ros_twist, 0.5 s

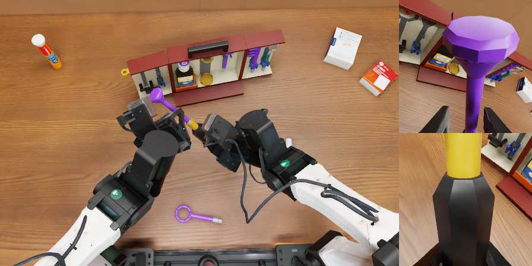R 280 3 139, 43 64 -64, 87 -49 9, 32. L 301 87 244, 86 -21 -46, 12 -80 59, 29. Camera 31 36 919, 32 -1 -95, -3 -100 0

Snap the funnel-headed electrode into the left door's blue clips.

right_twist: {linear: {x: 0.000, y: 0.000, z: 0.000}, angular: {x: 0.00, y: 0.00, z: 0.00}}
right_gripper: {position: 0.000}
left_twist: {linear: {x: 0.012, y: -0.003, z: -0.005}, angular: {x: 0.00, y: -0.01, z: 0.00}}
left_gripper: {position: 0.029}
